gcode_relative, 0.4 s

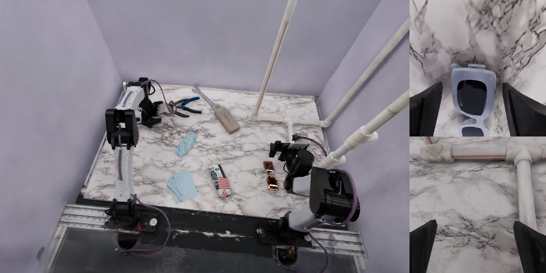R 371 -313 88, 98 8 -19, 7 -100 -5, 90. L 497 330 22, 9 -26 -96, -99 -9 -7, 69. Camera -158 10 923, 54 3 -84, 9 -100 2

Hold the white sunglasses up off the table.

T2 G91 G1 X0.5 Y2.9 Z0.1 A0.0 B0.0 C0.0 S70.8
